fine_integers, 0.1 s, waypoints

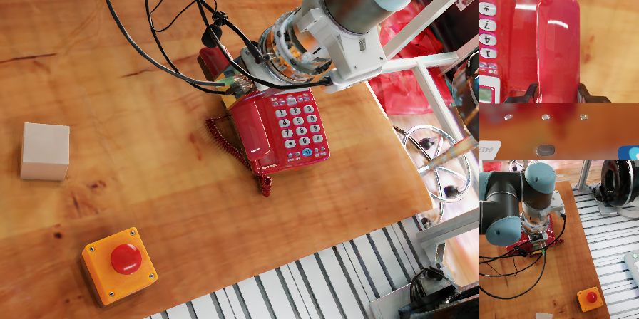R 513 70 100, -12 -1 -99, 10 -99 0, 48. Camera 803 -373 762, -24 50 -83, 38 84 39
51257,6994,9990,31248,1612,-1864,4772

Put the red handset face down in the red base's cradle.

52317,11996,10030,31370,-944,-1864,386
